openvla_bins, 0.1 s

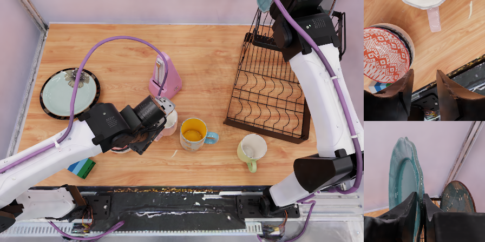R 260 -358 521, 34 -89 30, 93 27 -26, 7. L -121 56 694, 13 4 99, 77 62 -12, 31. Camera 819, 2 -37 -93

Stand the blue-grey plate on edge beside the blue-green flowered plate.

133 128 135 126 130 129 0 128 130 133 129 128 130 90
